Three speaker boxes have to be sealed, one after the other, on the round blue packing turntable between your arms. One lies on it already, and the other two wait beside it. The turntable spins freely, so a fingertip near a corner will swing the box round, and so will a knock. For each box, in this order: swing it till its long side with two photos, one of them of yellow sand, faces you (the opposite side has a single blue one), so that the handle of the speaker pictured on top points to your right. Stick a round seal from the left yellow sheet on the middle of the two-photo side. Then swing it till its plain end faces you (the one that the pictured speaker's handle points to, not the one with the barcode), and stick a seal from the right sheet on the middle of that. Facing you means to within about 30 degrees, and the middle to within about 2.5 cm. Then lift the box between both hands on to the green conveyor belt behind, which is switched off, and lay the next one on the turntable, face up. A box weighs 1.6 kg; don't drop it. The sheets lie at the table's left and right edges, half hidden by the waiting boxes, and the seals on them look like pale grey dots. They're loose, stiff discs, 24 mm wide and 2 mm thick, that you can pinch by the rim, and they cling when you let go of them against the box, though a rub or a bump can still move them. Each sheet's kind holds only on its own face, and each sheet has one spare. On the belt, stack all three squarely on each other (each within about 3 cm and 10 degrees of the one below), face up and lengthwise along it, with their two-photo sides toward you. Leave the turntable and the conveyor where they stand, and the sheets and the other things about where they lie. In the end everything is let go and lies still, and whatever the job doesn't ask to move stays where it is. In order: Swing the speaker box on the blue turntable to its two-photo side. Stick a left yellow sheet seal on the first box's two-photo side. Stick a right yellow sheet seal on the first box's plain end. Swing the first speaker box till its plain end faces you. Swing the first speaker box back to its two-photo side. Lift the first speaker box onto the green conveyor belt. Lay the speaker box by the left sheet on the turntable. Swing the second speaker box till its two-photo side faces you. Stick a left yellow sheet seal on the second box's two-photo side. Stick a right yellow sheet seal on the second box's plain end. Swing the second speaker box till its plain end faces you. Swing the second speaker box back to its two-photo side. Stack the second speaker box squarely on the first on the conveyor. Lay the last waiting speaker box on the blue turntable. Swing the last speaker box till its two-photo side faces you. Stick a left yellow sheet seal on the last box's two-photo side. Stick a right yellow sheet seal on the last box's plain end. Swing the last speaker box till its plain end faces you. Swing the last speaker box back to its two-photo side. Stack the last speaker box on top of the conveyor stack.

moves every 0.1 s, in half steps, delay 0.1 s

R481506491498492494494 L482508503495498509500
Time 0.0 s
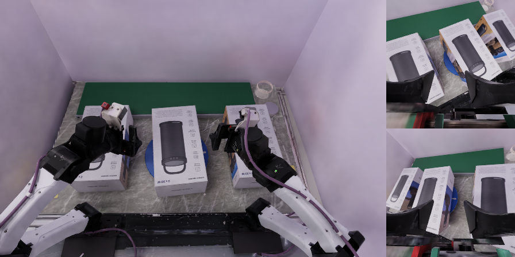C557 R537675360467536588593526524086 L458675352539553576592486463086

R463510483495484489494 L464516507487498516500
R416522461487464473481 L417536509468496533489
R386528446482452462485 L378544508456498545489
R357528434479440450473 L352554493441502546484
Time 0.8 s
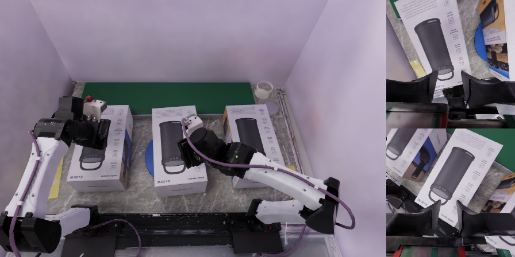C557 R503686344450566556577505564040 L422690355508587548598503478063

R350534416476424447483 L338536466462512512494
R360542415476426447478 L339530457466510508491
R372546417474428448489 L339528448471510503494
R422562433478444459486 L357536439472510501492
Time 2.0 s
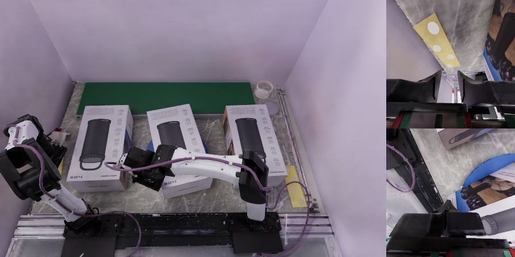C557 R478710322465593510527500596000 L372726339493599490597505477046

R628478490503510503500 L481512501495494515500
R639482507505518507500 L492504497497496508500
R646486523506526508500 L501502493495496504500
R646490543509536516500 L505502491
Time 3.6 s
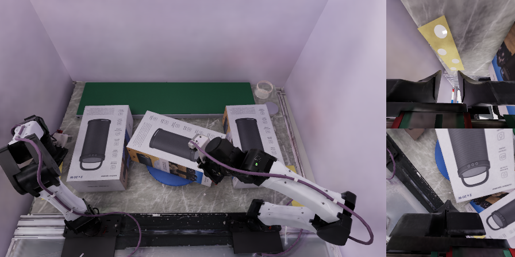C557 R523692329450579536558500581000 L369729339485598487597513480046

R513490499498510494500
R507488501501508497500
R502484504503506501500
R500482504503506501500
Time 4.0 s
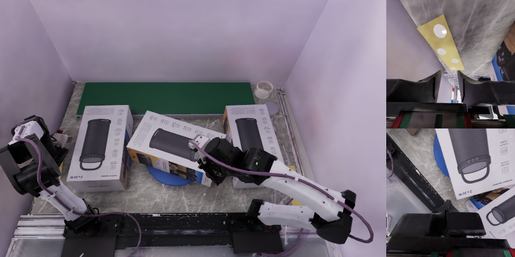C557 R524692328454582535559499581000 L369729339485598487597512480046

R499482507503506503500
R498484505
R500492504
hold
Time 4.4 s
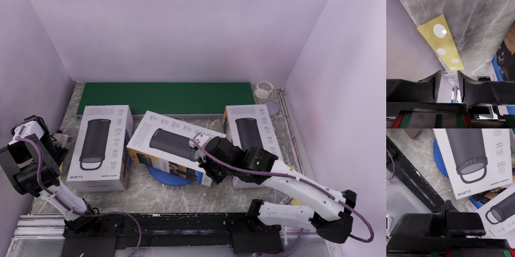C557 R524691329454581537561499579000 L369729339485598487597512480046

hold
hold
hold
R517498510499504498514 L502508499497502497500
R535498522498510496506 L504518498495502493500
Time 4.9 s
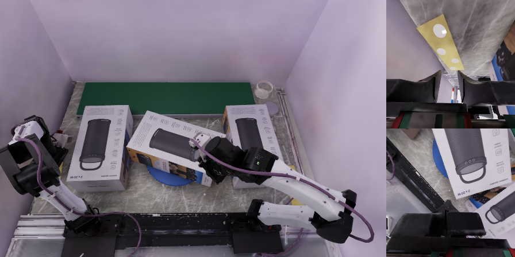C557 R524690329454581537562499579000 L369729339485598487597512480046

R584498539494524492508 L508536494488502488500
R623498550490536487500 L511548491483502485500
R654496537487542486511 L511550489483502485500
R665496515484542487508 L511544489483502485500
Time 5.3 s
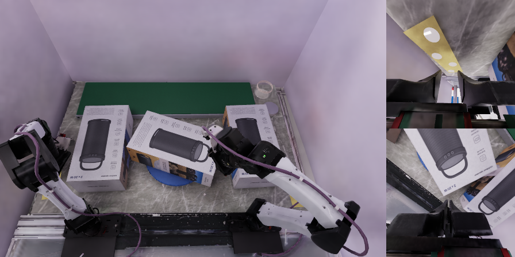C557 R541690339469584545579497561010 L371736337491597478598504479046

R660504498479534487513 L508532492487502490500
R652512490476530489508 L507524495490502491500
R640524508472516486511 L502512499496502495500
R636534530469506483507 L503512501498500494500
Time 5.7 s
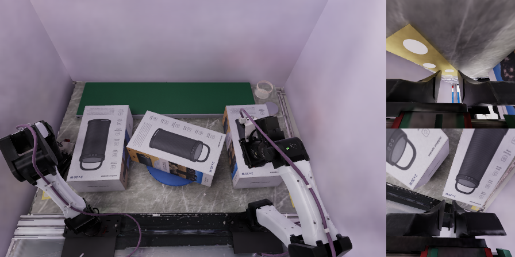C557 R565689341487588545593495536023 L372740336494596472598500478046

R640540545468494485510 L503512501500498494484
R648546553467488488506 L503512503500498494484
R659542537474486494509 L505512502501498493477
R664532524480484498506 L505512507504498494487
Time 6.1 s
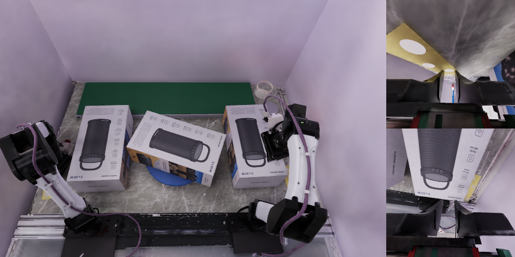C557 R590696347498596526596495526034 L372740335494595469597499478030

R662532508485484500508 L504506509504498494488
R654542494484484503505 L504502509506498493493
R612574488477486497500 L503476512509498496494
R580596488471486488500 L502450514514498496494
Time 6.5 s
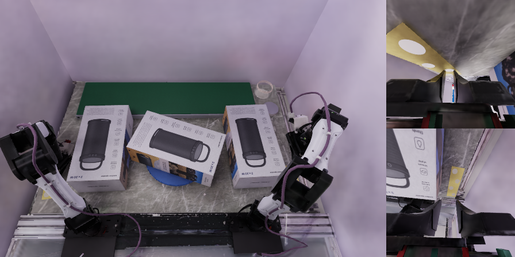C557 R616701348499599515597497524042 L372740335494595469597499478023

R546620496465488478500 L503404516530498494504
R526642495459492474500 L500356520544500492500
R516630497461496475500 L498310520562500493500
R514606498470502476500 L502290521572502491500
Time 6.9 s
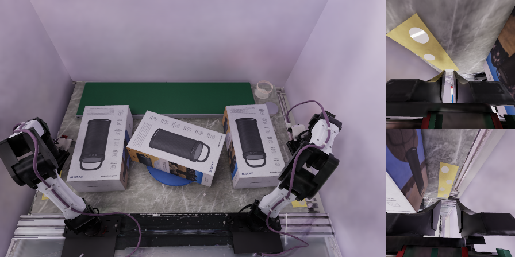C557 R624718348507600498595494530043 L373730337499598480598497479023

R516562496484504483500 L546320517565506490500
R509532490493504488500 L589358517556510489500
R500518485494504496500 L646406512542514491500
R492516482494502500500 L678434512536514493500
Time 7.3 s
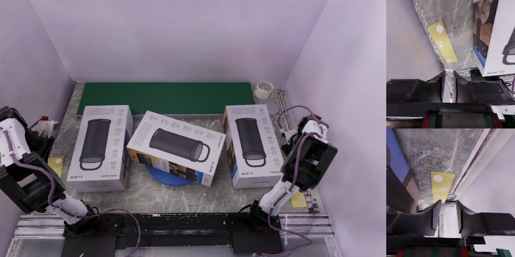C557 R627727350517598491594486531043 L377705340499599513598503479023

R486516478493502503500 L695454490534512492500
R486516478493500505500 L692460471534504488500
R487514479493500505500 L673460453535498485500
R491506489 L663460444535496481500
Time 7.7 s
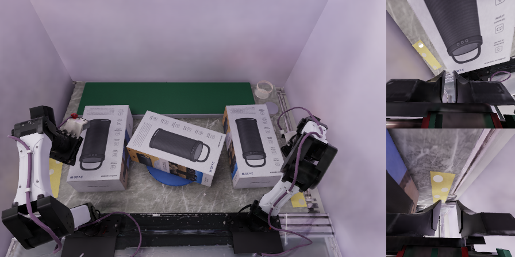C557 R626728349518598489594487530043 L407698339505596528594505465023

R496500495 L643476468531494485500
R497500497 L625488497527488491500
R497500497 L615506541529480501500
R497500497 L614512580539472505500
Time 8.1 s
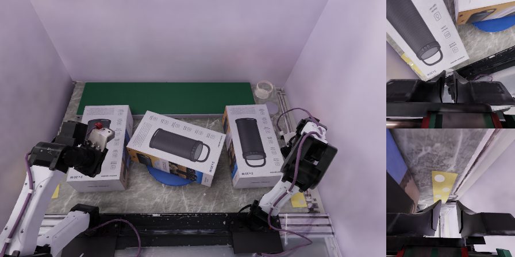C557 R626729348517598488594487530043 L432695331515591539589505455023

L632512588554468499500
L650502584565466490500
L667492558573468473500
L675482535575470457500
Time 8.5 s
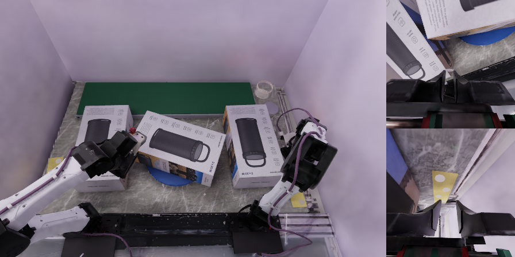C557 R626729348517598488594488530043 L454703336510587548587516453023

L669482509574472443500
L662482493570474434500
L628500505571476431500
L602512520573478430500
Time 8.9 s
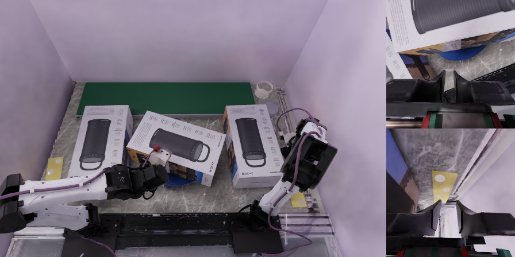C557 R626729348517598488594488530043 L478709331522570568588516456023

L566520544569478436500
L550510557568480439500
L546474552554482443500
L543450540544486449500
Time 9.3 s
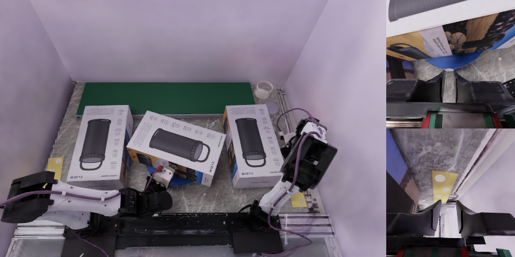C557 R626729348517598488594488530043 L484724333528547583591515461023

L538434529532488456500
L529432523522488465500
L517442519517490473500
L508452514514490481500
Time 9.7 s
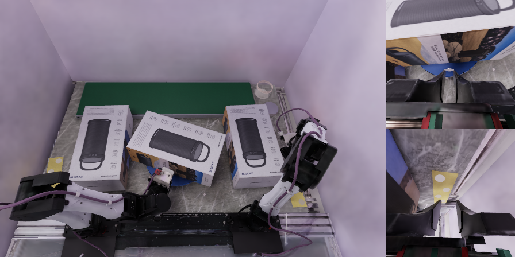C557 R626729348517598488594488530043 L488722335532534588593507464023

L505458513511490485500
L501462513509490485500
L502466510510492487500
L503470507506494489500
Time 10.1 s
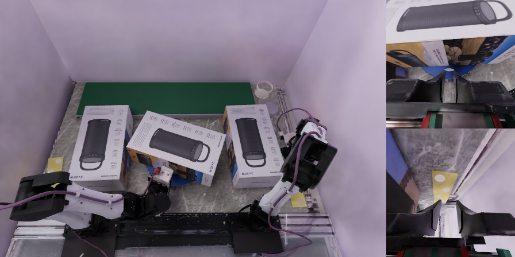C557 R626729348517598488594488530043 L489720337531530590594505466023

L504478505505496491500
L503488501
L504496498
hold
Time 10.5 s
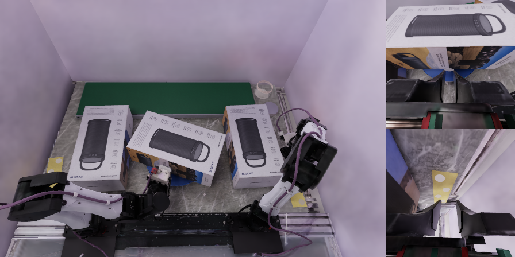C557 R626729348517598488594487530043 L489717337530526592595502469023

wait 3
R504508498496500502500 L506502508
R506516498493500505500 L511502515
R506536493486500508500 L518502527
R504554490479500513500 L524504537
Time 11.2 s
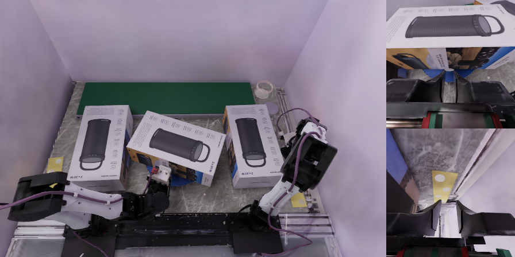C557 R626729348517598488594488530043 L489716338530526592595502468023

R499564487476498515500 L523506538
R499562487478498516500 L523504534
R502546490483498511500 L522502521497506499500
R504540494487498510500 L520502516497506499500
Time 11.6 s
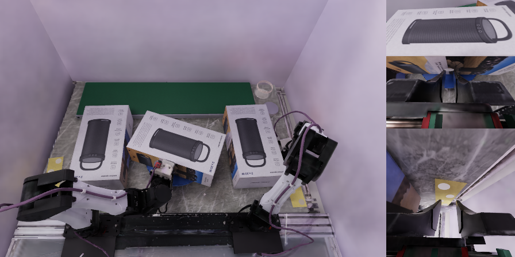C557 R624737345510597477595498531043 L491717343528526592595503470023

R506530498490500506500 L516502508497506499514
R506522500493500505500 L514504507
R510514502495500504488 L512504508497504497511
R510514502495500504488 L511504506
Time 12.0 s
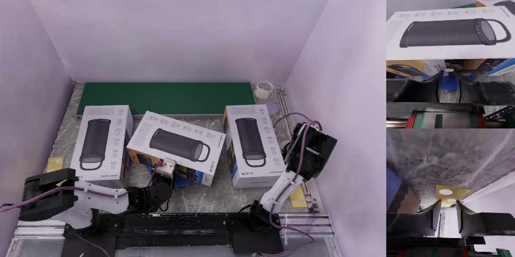C557 R623740344508596474595501532041 L491717344529526592595503469036

R510514502495500504491 L510504504
R507514501 L510504504
R506514500 L508502503
R506512500 L506502504
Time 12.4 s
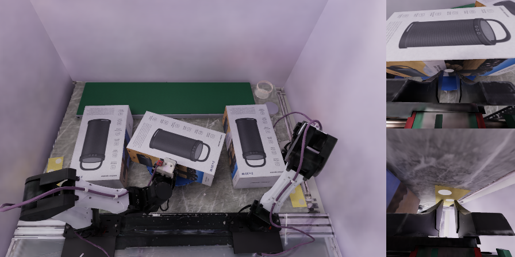C557 R624740344507596471595502532031 L492717344529527592595503469036

R506512498500500500487 L503502497
R504512498500500500487 L501502491
R504508498501500502488 L491502473
R499504498501500502493 L482502458
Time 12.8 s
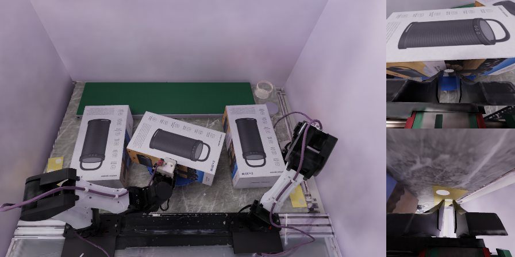C557 R625740345508595471595502532024 L492717344530527592595503468036

R500480500503500503493 L449494461483504505494
R501458502505502502493 L411488474470504512494
R500412506521502504490 L357484510448506526482
R500368511535502507490 L327492532432512539486
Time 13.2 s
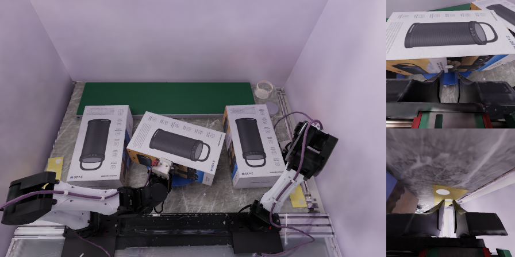C557 R625739345506596472595504532024 L486709342534532588594496466027

R495320515554500510490 L319506535419522549481
R490292517569498514490 L331520515408536556490
R449316517565494516490 L376536500417542550486
R407350515555490518490 L425544486427544537495
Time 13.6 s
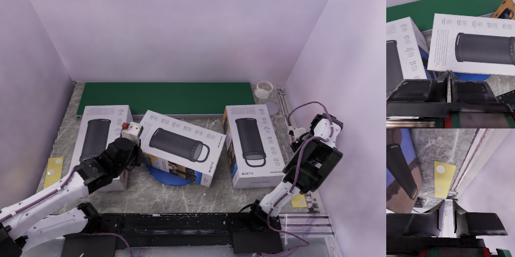C557 R628716348504600498596496529023 L459700357524557579596498472003

R346406515539486516490 L478552479445542523500
R312436518531486513490 L501546487462530514500
R293456502531488511490 L500544504472516510500
R291468477530496514490 L497542525476504506500
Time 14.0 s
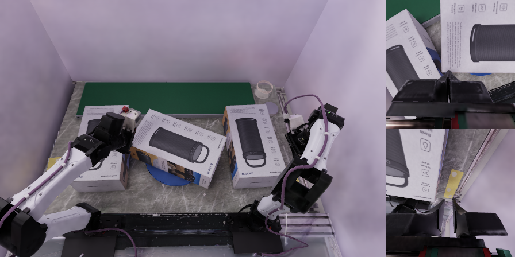C557 R609701351499598519592493538023 L453701362525573563592502461000

R307470449529502518490 L498542553477498503500
R318470433529504523490 L502542573481494501500
R336476424521508524490 L513542588482496503500
R353484419509512522490 L522542595484498504500
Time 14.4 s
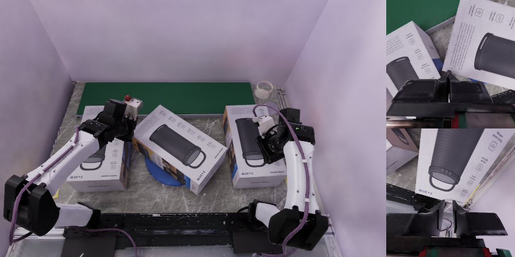C557 R575695343490593536588492547023 L454701378523575562593501464000

R382502430493522505490 L530542583484502504500
R408516446482532488490 L533542569484504504500
R427526461488540470490 L523540540484504504500
R437526474501544461490 L514534518485504506500
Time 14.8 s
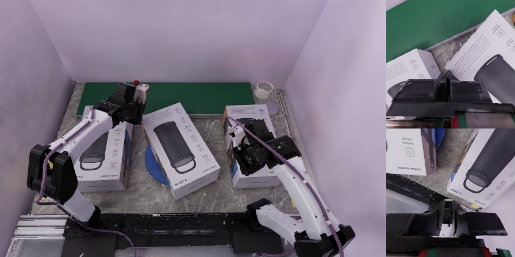C557 R555696333489595528585495552023 L461701395526575561593498463000

R435516480527540461490 L492510490486502508500
R430504484547534467490 L476484473485500511500
R421496481569526484490 L458458457487500510514
R411494479583518496490 L449434450490498508507
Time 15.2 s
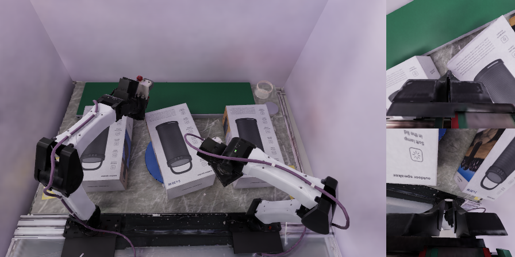C557 R544701326511594532583474549023 L461700396526576560592498462000

R400496464591506516490 L439444437500498504518
R392494454595498534490 L437452422506498500509
R395496451593488550490 L436470414516500496527
R400500449588480561490 L439492413517502495518
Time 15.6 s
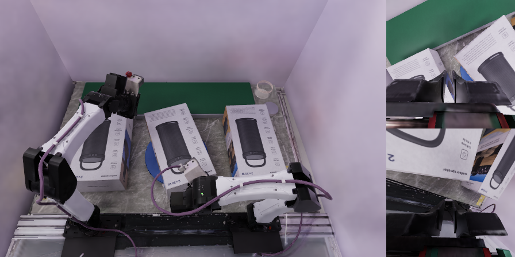C557 R528705315507577563578456545023 L452692391523575562594500465021

R424522480587478552490 L444506424518502492529
R444542506586480544490 L449506435522502491518
R461548532577486533490 L451502440527504491529
R464540539566486529490 L454500441528504490518
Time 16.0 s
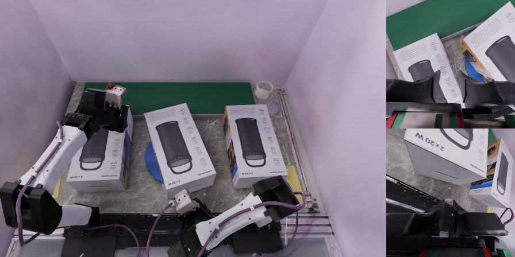C557 R519714309490548587578449537023 L440692379523569569595500468054

R468512527545486529490 L462498445527506491525
R472492516529484527490 L466500451525506492514
R476478506516486523490 L483504466517508493512
R482474503512486519490 L496510476509508496500
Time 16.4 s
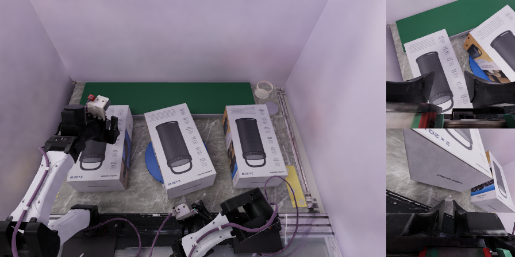C557 R517720313487529595580447527023 L432691371524558578596501470082

R486476502510488513490 L507512486503510497500
R487478501511488511490 L511516489501508497500
R489478500510488509490 L509516490499506498500
R492480501509490507490 L509516490
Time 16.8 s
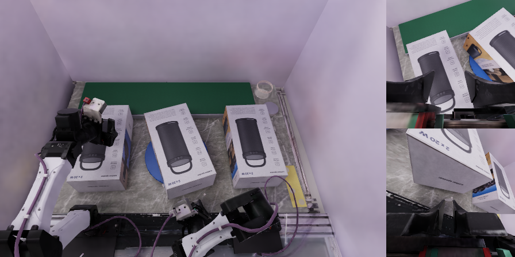C557 R515720313483526595582451528023 L431690370526555580595501469084

R497484503508492503490 L509514490
R500486504 L509514490
R502490504 L507512491
R500494500 L506506493
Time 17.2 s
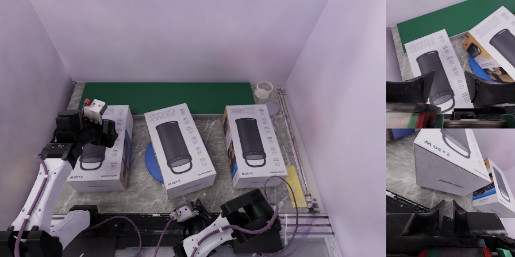C557 R515718313479523595582450529023 L431691369527555579595500468084

R500496500 L503502497
hold
hold
hold
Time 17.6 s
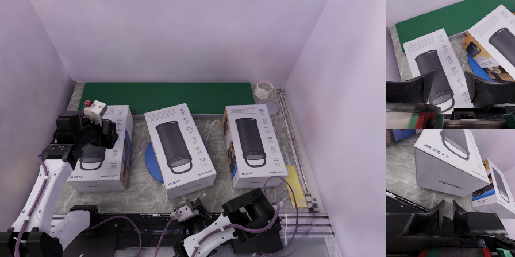C557 R515717313479522595582451530023 L432692368528555579594500467084

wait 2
R499502507496502506490
R494500518494502511490
R488500538489502524490
R478498555485502537490
R470500558487500536490
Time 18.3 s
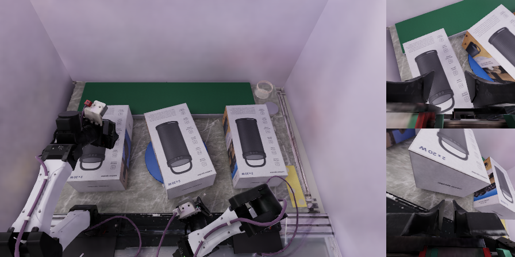C557 R516717316478525594585457531023 L432692368528555579594500467084

R459500548491498530490
R452502531499494518490
R455502523501494508490
R465500515504496505505
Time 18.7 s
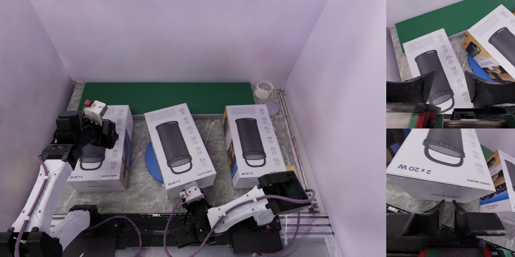C557 R514717324476528593590470533023 L432692368528555579594500467084

R472496512504498505500
R479496507503500507514
R486496508502502506505
R486496508503502507500
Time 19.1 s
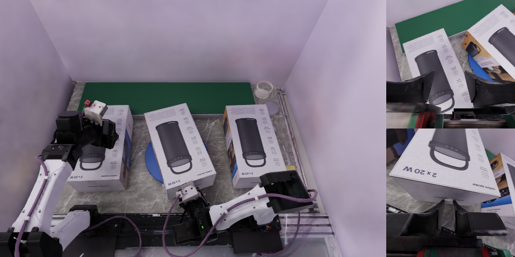C557 R512718324473528592588469535029 L432692368528555579594500467084

R490496508502502506495
R490498508503504507500
R492496506501504508500
R493498505501504508500
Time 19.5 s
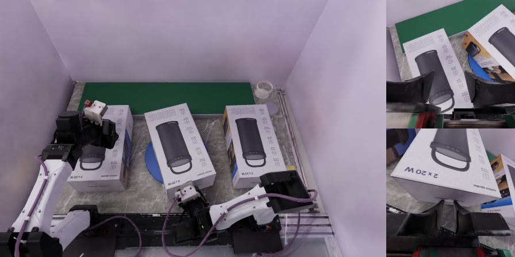C557 R511717325473528592588469535029 L432692368528555579594500467084

R495498504500504506508
R495498504500504506508
R500498494502502506508
R506498484
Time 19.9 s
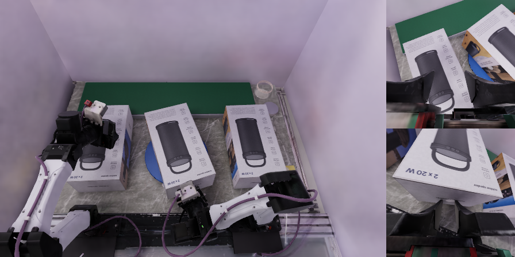C557 R511717325473528592589471535036 L432692368528555579594500467084

R511492465500500500500
R512486447496494495500
R496460443475480493490
R484438452459470491490
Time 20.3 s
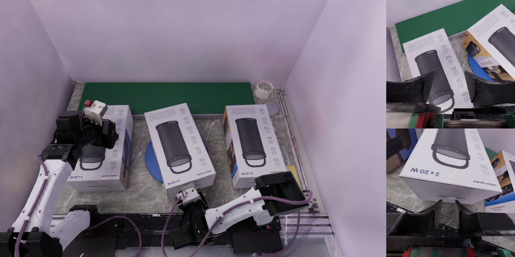C557 R510716321472527592590475535036 L432692368528555579594500467084

R463416463436458488482
R440400465422444485488
R415416464421430472484
R402442457423414461491
